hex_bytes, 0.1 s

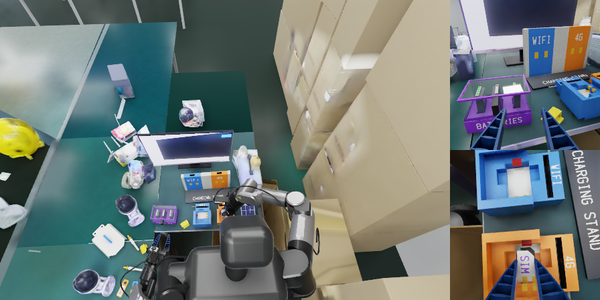R -4 1359 477, -41 91 -4, 1 5 100, 19. L -327 1329 326, 20 4 98, 98 1 -20, 40. Camera 1450, 0 83 55, 100 0 0

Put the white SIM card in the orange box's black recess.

7E17EE88380D7F87DBD8D7B078F7B587A79A7F59D2
